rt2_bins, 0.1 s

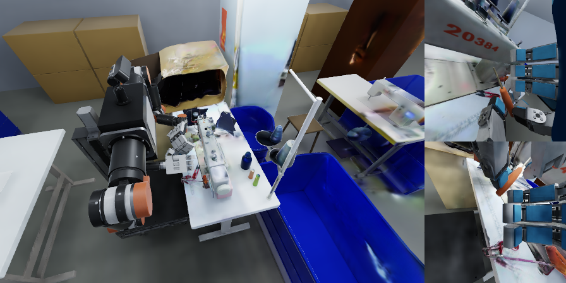R 224 -60 122, 5 65 -76, -77 51 38, 0, tips -98 -72 131, -87 -92 122, -49 -85 87, -25 -101 83. L 247 -42 150, 57 -41 -71, 17 -79 59, 27, tips -100 67 134, -94 107 131, -67 121 128, -39 132 120. Camera 230 -777 1038, 16 65 -74, 97 -24 0

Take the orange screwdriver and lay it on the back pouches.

0 128 128 128 128 128 128 255 128 128 128 128 128 128 128 128 128 128 128 128 128 128 128 128 128 128 216 129 130 127 131 123 125 131 123 125 130 124 124
